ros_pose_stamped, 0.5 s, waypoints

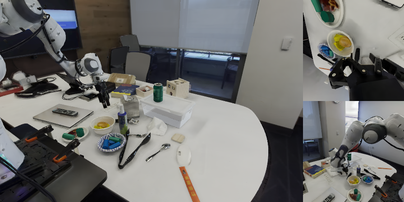R 601 126 108, -11 -35 -93, 84 47 -27, 68. Camera -72 -651 614, 76 48 -43, 53 -85 -2
pose: {position: {x: 0.6005, y: 0.1263, z: 0.1082}, orientation: {x: 0.480, y: 0.857, z: -0.182, w: 0.040}}
gripper: {position: 0.0676}

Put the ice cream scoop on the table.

pose: {position: {x: 0.6211, y: 0.0888, z: 0.1006}, orientation: {x: 0.435, y: 0.874, z: -0.214, w: 0.025}}
